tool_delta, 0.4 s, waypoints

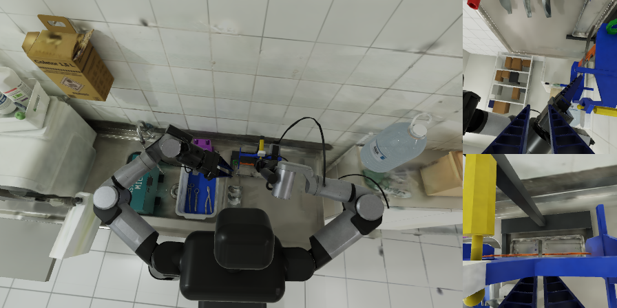R 158 1000 346, -10 83 55, 97 20 -12, 9. L 5 920 277, 78 58 -22, 16 15 98, 25. Camera 1326, 1 93 37, 100 -1 0

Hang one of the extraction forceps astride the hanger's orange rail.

R498500507500498499491 L500500500500500500501
